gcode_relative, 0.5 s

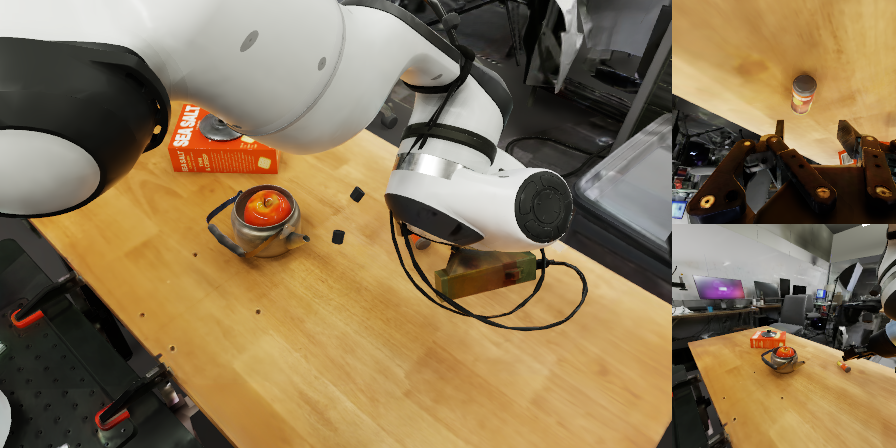R 657 -189 72, 34 56 -75, -86 51 -1, 54. Camera 145 -503 701, 48 48 -74, 71 -71 0

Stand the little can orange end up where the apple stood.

G91 G1 X5.5 Y8.6 Z-21.3 A-0.1 B0.3 C0.5 S54.2
